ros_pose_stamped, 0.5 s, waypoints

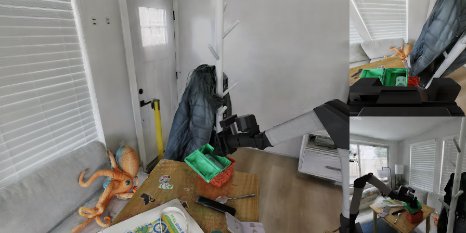R 478 -199 129, 89 -26 -39, -28 -96 0, 49. Camera 215 578 623, 49 -79 -36, -86 -50 -6
pose: {position: {x: 0.4777, y: -0.1994, z: 0.1285}, orientation: {x: 0.825, y: -0.118, z: 0.548, w: 0.077}}
gripper: {position: 0.0486}

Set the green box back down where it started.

pose: {position: {x: 0.4819, y: -0.2022, z: 0.1037}, orientation: {x: 0.835, y: -0.113, z: 0.532, w: 0.077}}
gripper: {position: 0.0484}
